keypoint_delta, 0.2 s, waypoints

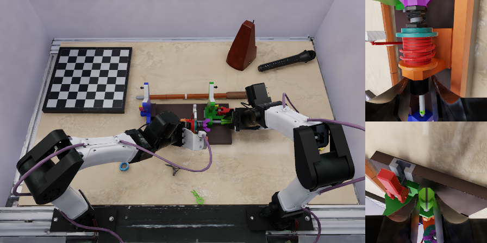R 153 919 495, -25 90 36, 1 37 -93, 18. L -24 883 461, 53 62 57, -1 68 -73, 25. Camera 957, -1 88 48, 100 1 0

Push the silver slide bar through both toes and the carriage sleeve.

R495499500502507486502496512 L498502501500491508500507491
